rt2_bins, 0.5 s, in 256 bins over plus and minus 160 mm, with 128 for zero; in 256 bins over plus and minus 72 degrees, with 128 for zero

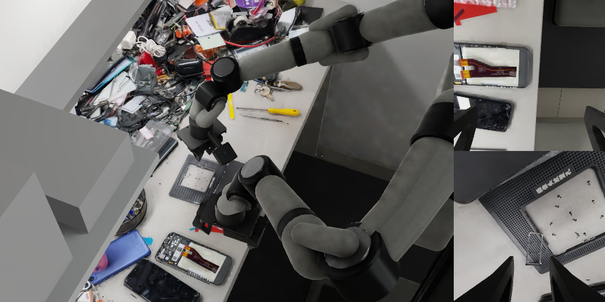R 519 -5 43, 1 0 -100, 49 87 1, 30. L 348 229 139, 0 0 -100, -100 -2 0, 89. Camera 124 777 1217, 23 -55 -80, -92 -39 0

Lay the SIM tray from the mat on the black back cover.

0 131 130 109 127 128 122 173 128 128 128 128 128 128 0
